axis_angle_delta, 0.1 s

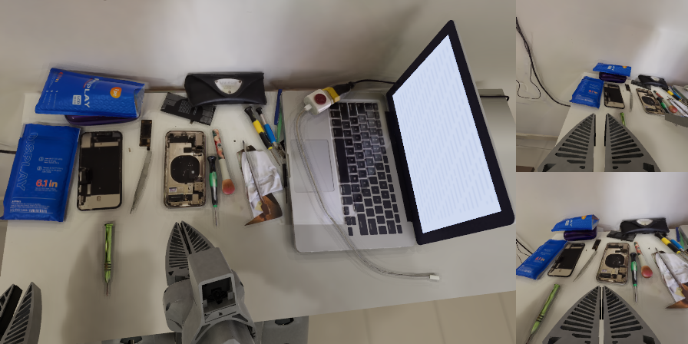R 465 36 50, 74 24 -62, 19 -97 -15, 2. L 387 240 95, 88 -8 -46, 1 -98 17, 17. Camera 369 -2 609, 32 -16 -93, -10 -99 13

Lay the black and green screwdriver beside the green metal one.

right position: 1.4 -3.1 0.2; rotation: -0.67 0.12 -0.73 7.4; gripper: 1.6
left gripper: 1.8
